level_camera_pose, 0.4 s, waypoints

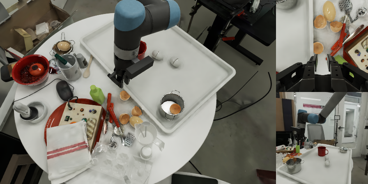R -59 599 349, -12 99 -12, -74 -17 -65, 22. Camera 739, -1 89 45, 100 1 0
R485650337488599488426483435022

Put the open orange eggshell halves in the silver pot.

R485665337473595485430470435022
